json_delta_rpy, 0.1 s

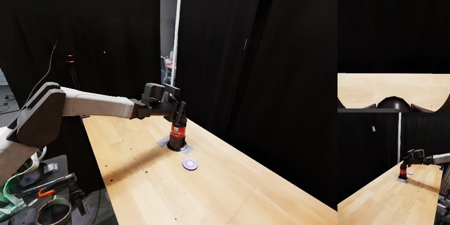R 685 115 151, 96 6 -27, 7 -100 2, 57. Camera 321 -329 480, 49 74 -47, 85 -53 5

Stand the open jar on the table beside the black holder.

{"arm": {"position": {"x": 0.4, "y": -0.1, "z": -5.2}, "rotation": {"roll": -0.2, "pitch": 0.5, "yaw": 0.0}, "grip": 0.22}}
